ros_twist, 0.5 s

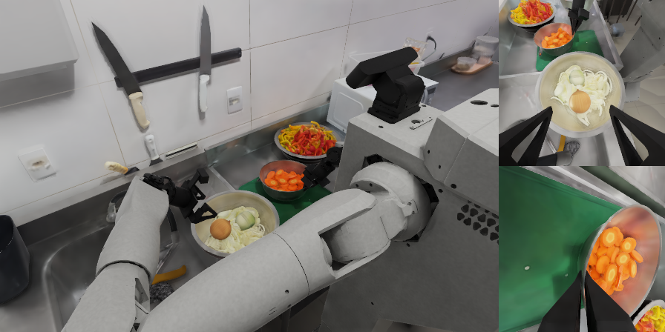R 428 -143 294, 33 35 -88, 91 11 39, 4. L 437 289 450, -10 -73 -68, -99 14 0, 90. Camera -194 569 1140, 64 -45 -62, -58 -81 -1

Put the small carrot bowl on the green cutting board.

right_twist: {linear: {x: 0.003, y: 0.002, z: -0.002}, angular: {x: -0.01, y: 0.02, z: 0.00}}
right_gripper: {position: 0.042}
left_twist: {linear: {x: 0.000, y: 0.000, z: 0.000}, angular: {x: 0.00, y: 0.00, z: 0.00}}
left_gripper: {position: 0.090}
